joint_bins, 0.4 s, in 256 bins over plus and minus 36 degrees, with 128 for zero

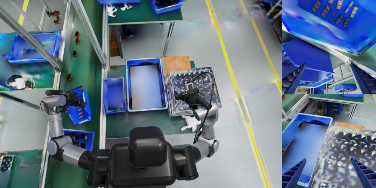R joints -18 -46 -27 -131 -59 90 -82, 442 -320 315, 78 22 -58, 26 -96 -1, 103. L joints -31 67 5 -77 78 89 -41, 454 437 212, 32 -20 -93, 72 68 11, 103. Camera 75 -1 1278, 34 -2 -94, -7 -100 0

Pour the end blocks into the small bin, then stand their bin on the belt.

128 128 128 128 128 128 128 255 94 121 95 154 110 141 47 255
